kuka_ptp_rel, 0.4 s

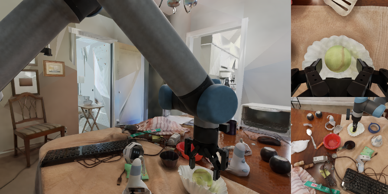R joints -209 -48 95 -137 -90 -29, 635 -200 70, 0 0 -100, -1 -100 0, 71. Camera 187 -405 354, 67 74 -9, 74 -67 2

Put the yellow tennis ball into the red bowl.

PTP_REL {A1 -0.02, A2 0.77, A3 -0.10, A4 -0.67, A5 0.00, A6 0.00}
